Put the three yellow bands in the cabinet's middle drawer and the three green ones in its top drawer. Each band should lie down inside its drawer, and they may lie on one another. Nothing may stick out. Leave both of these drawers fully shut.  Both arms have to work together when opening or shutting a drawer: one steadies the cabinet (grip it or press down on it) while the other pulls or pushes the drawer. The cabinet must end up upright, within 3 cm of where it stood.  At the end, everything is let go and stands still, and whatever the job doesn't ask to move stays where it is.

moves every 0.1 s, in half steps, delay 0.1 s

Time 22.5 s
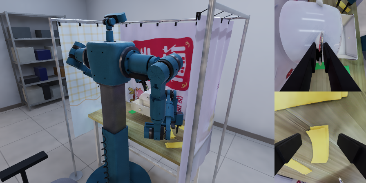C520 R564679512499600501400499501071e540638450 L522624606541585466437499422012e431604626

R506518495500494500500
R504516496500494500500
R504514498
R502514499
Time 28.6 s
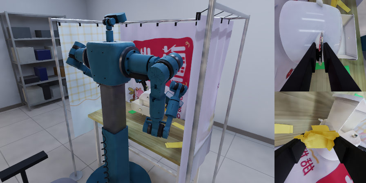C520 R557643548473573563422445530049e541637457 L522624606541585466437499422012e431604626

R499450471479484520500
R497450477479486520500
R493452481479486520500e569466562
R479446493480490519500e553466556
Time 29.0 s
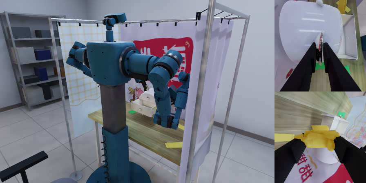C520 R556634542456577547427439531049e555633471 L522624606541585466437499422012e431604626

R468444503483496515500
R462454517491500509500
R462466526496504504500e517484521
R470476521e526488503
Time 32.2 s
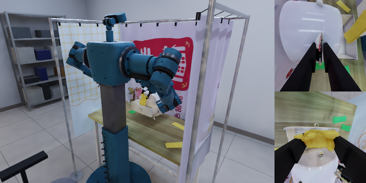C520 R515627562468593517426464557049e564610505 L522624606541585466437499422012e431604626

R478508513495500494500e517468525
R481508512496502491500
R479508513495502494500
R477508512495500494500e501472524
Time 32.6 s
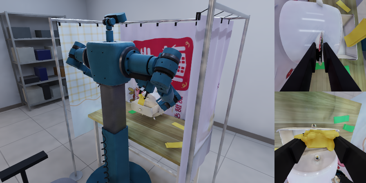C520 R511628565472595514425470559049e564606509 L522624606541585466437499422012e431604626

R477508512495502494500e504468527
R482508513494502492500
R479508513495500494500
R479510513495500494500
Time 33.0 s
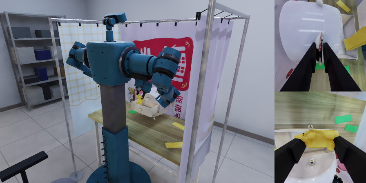C520 R505630568478597509424477561049e562600515 L522624606541585466437499422012e431604626

R479512511495502494500e493474521
R479514511495502494500e496472522
R483514511494500492500
R486518507496500496500
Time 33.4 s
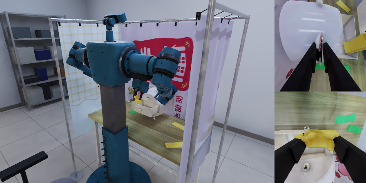C520 R501633570483598505424483563049e559596519 L522624606541585466437499422012e431604626

R491524504498500496500
R492526502498500496500
R501518511502502495500e505490506
R512510519507502492500e513484507
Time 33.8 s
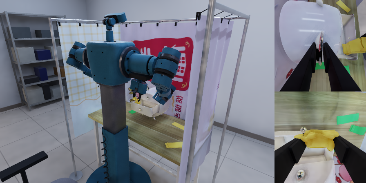C520 R498638571485599504423486563049e557595520 L522624606541585466437499422012e431604626

R518504522509500491500
R520506521509502491500
R517504521510502493500
R517502521508502494500
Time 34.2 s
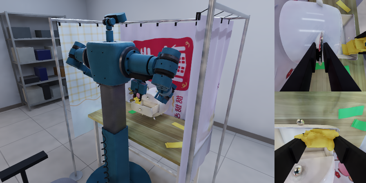C520 R502639576492599510423487563049e558593521 L522624606541585466437499422012e431604626

R520502521507502492500
R518504522509502491500
R517504521510502493500
R514512515505500493500
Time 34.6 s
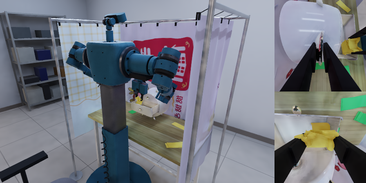C520 R505640581498598517423487563049e559593522 L522624606541585466437499422012e431604626

R511520513503500492500
R504524504498500496500
R498526496495500498500
R498514496
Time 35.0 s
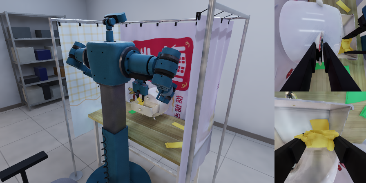C520 R508644583502598518423490563049e559593521 L522624606541585466437499422012e431604626

R499514498497500499500
R496520497496500500500
R498516496
R499514498497500499500
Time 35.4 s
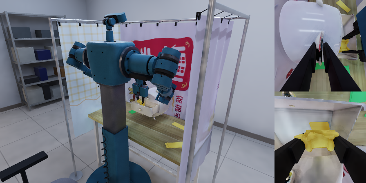C520 R508648582503599516423492564049e558594521 L522624606541585466437499422012e431604626

R499518498496500497500
R498518496496500497500
R497510499
R497508499497500499500
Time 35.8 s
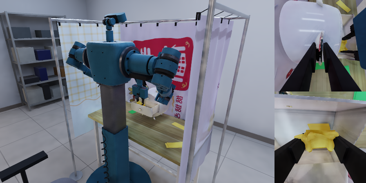C520 R508651582504599513423495564049e556594521 L522624606541585466437499422012e431604626

R499512498
R499512498497500499500
R499510498
R497508499
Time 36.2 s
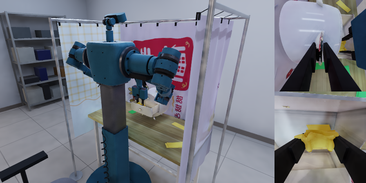C520 R507653582505599511423496564049e555594521 L522624606541585466437499422012e431604626

R499508498498500501500
R499508498
R499506498497500499500
R499506498
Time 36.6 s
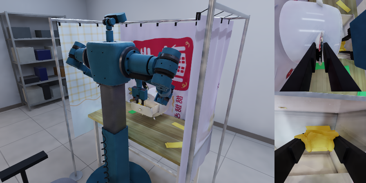C520 R507655581504599510423497564049e555595521 L522624606541585466437499422012e431604626

R500506500
R500506500
R499504498
R499504498497500499500
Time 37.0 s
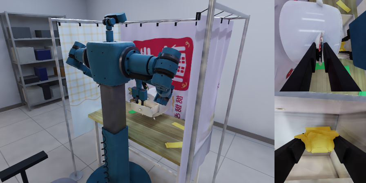C520 R507656581504599509423497564049e554595521 L522624606541585466437499422012e431604626

R500506500e501490506
hold
R500502500
R499504498
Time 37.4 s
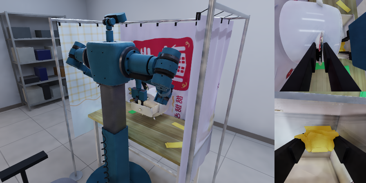C520 R506657581505600508423498563049e554594522 L522624606541585466437499422012e431604626

R500504500
R500504500497500499500
R500506500
R500504500
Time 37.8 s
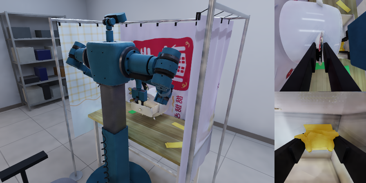C520 R507658581505600507423499564049e554594522 L522624606541585466437499422012e431604626

hold
hold
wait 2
R500500500500500500514
R500500500500500500511
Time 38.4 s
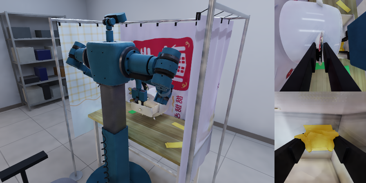C520 R507659581505600507423500564052e553594522 L522624606541585466437499422012e431604626

hold
hold
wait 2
R499472503504506504500
R499444503510512511500
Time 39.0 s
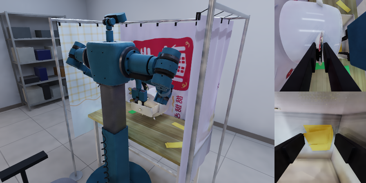C520 R506657581505600508423499564060e554594522 L522624606541585466437499422012e431604626

R508418503513516516500
R516398501516520519500
R541404493519522520500
R564416486518522518500e563520462
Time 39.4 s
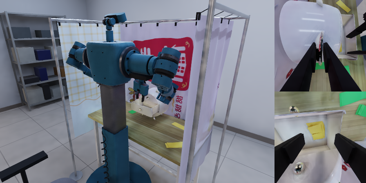C520 R508639580494598518434482573060e562594519 L522624606541585466437499422012e431604626

R569418481516522519500e557522458
R568418479517522521500
R549444487513514513500
R528472493505508506500
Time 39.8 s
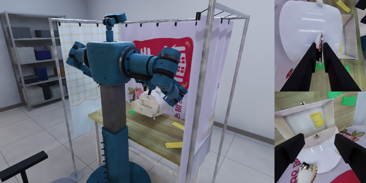C520 R523622577485593532449465579060e574597512 L522624606541585466437499422012e431604626

R513488498
R503498501
hold
hold
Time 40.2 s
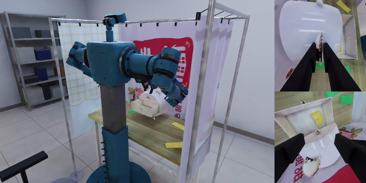C520 R524619576484593534452463579060e577598510 L522624606541585466437499422012e431604626

R517504494496508506500e504510489
R563520473484532517500e509534464
R606540447471554528500e512556438
R618556423464562531500e511564423
R604558417466556530500e507560425
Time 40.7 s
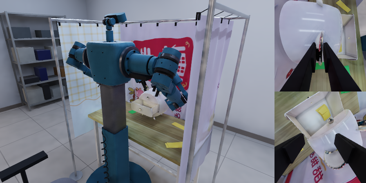C520 R541625568478594525483471594060e579605502 L522624606541585466437499422012e431604626

R563538439477536521500e504538449
R523516475491514509500e499516480
R503504496
hold
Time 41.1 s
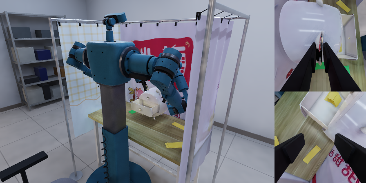C520 R553632558472594517507485599060e580612492 L522624606541585466437499422012e431604626

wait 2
R511518508496512500500e496504497
R536566522484542499500e490512489
R569622526474570493500e484522481
R596664512467584483500e477528476
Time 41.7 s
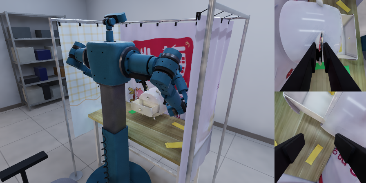C520 R557638561474595516523490597060e579613491 L522624606541585466437499422012e431604626

R605674486466582477500e474528475
R597652465473566473500e479524475
R562594467484536481500e487516482
R523536484495512494500e495506494
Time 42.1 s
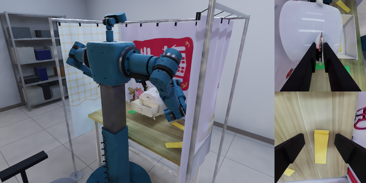C520 R579675559498600502575500566060e574619486 L522624606541585466437499422012e431604626

R503506496
hold
hold
hold
R500508500500500500512
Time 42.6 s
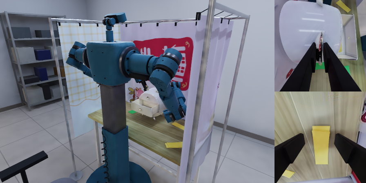C520 R581677558500600501577500564060e573620485 L522624606541585466437499422012e431604626

R503516501498500501512
R503518501498498501505
R503518501
R501518502
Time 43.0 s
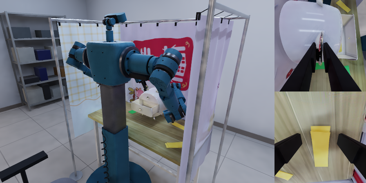C520 R582680558499600500577500564071e573620485 L522624606541585466437499422012e431604626

R501516502
R500510500
R500508500
R500512500
